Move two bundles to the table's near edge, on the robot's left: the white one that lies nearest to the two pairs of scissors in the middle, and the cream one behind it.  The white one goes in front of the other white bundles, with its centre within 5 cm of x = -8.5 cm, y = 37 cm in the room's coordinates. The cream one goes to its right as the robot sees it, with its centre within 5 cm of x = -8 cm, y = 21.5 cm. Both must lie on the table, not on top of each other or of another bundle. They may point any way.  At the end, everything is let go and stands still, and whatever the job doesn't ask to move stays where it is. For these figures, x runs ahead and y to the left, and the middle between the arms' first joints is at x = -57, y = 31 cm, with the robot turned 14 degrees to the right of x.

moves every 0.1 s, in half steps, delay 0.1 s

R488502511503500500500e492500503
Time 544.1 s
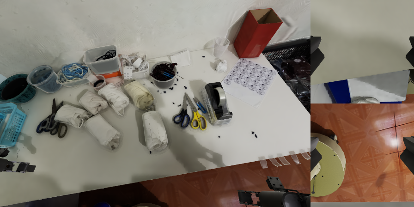C561 R568640237502600498599498490078e587603195 L356641261499600497600501494080e337606221

R452510543508498504500e469506515
R413514581516494505500e441506528
R373512614525492507500e417504539
R343502634532488506500e399498542
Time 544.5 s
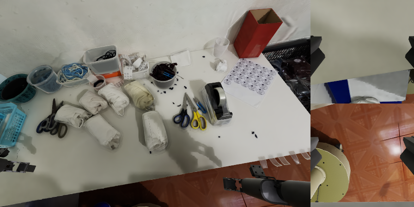C561 R553643253500599510600501492078e577603200 L356641261499600497600501494079e337606221

R317486640536484505500e383490544
R301466637540482503500e375480540
R301448622543482501500e381474531
R308434600542480499500e391472521
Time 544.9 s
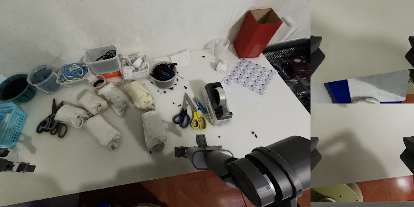C561 R514637283496592539600503504078e555600207 L356641261499600497600501494079e337606221

R328430577539480499500e405472513
R358436550532482499500e428476506
R412458525520488500500e457486502
R462484506506494501500e482496499
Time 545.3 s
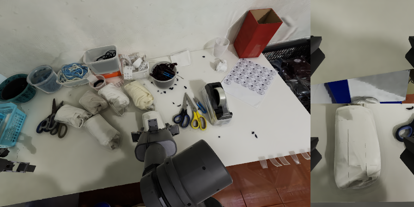C561 R487625295491582557599500516078e540596210 L356641261499600497600501494079e337606221

R489498498
R494498495
R494500495
R493500498
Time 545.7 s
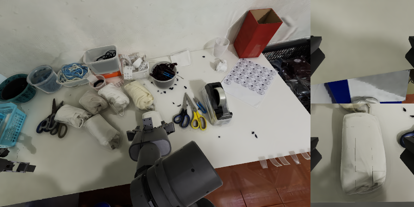C561 R485625295491581558599499517078e538595210 L356641261499600497600501494079e337606221

R496500498
R496498498
hold
hold
hold
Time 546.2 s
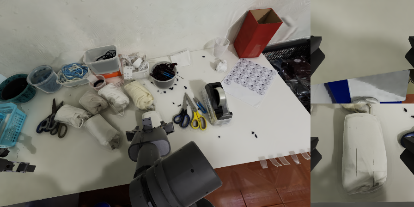C561 R484624295490581558599499517078e538595210 L356641261499600497600501494079e337606221

hold
R501512504
R500522510
R500524513
R500526513
R500526510
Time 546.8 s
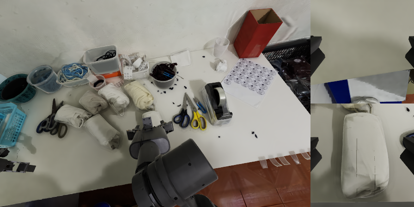C561 R484628297490581558599500517078e538596209 L356641261499600497600501494079e337606221

R500526510e514504499
R499520508e516500501
R500520507
R500522510501498502500
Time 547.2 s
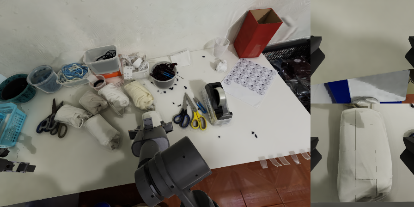C561 R484633299490581558599500517078e539597209 L356641261499600497600501494079e337606221

R501526512
R501528512
R500526513
R498524511
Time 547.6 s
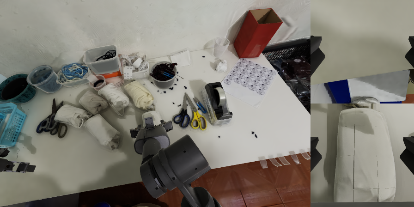C561 R484639302489581558598500518078e540598208 L356641261499600497600501494079e337606221

R499518508
R499520506
R499524506
R499526506e510500500
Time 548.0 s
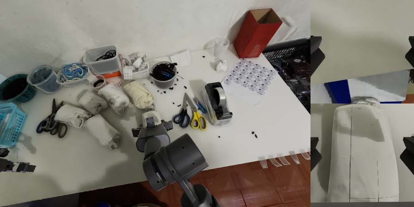C561 R484643304489581558598500518078e540599207 L356641261499600497600501494079e337606221

R500524507e511500502
R502518506
R500516503
R500518500
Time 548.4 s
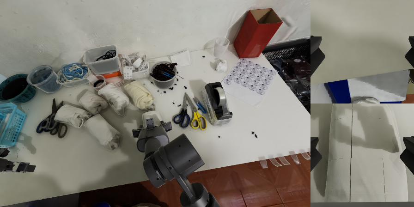C561 R483647305489581558598500518078e540600207 L356641261499600497600501494079e337606221

R500518500
R500516500
R500514500
R500508500
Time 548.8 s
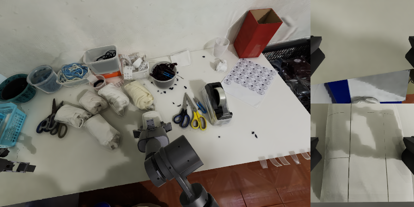C561 R483651305489580558598500518078e541601206 L356641261499600497600501494079e337606221

R502498496500500500460
R501490492500500500460
R501486492502500499460
R503492490500500500460e514494505
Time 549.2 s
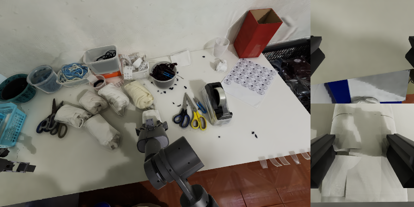C561 R482647305488579560598500519044e541601206 L356641261499600497600501494079e337606221

R504492492500500500466e512492506
R505494494499500498471
R502494496497500500471
R502494496497500500471
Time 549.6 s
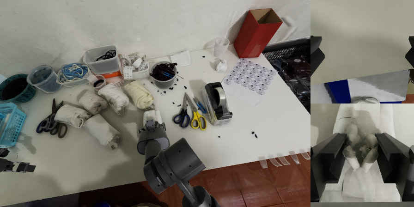C561 R483646303489579560598500518030e543600207 L356641261499600497600501494079e337606221

hold
hold
hold
hold
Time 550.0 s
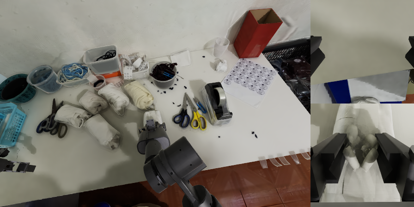C561 R484646303489580559598500518030e543600207 L356641261499600497600501494079e337606221

hold
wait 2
R499500488500488500490
R498500477503474500490
R500502480501478502490
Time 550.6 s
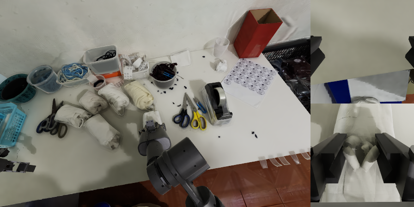C561 R483645301483579558596500528030e546601207 L356641261499600497600501494079e336605221

R501504477500480500490 Le476490501
R500502473500474500490 Le468486501
R501502477500478500490
R502502479500480500490
